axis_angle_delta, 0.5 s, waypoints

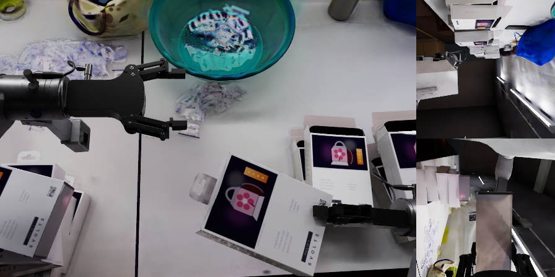R 222 -71 266, 8 98 17, -7 -17 98, 48. L 361 122 374, 0 -100 -9, 100 0 2, 70. Camera 124 95 803, 38 -3 -92, -5 -100 1

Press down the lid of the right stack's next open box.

right position: 0.5 6.3 0.9; rotation: -0.58 0.12 0.81 1.2; gripper: 0.6
left position: 4.3 2.5 3.7; rotation: -0.27 0.00 0.96 11.0
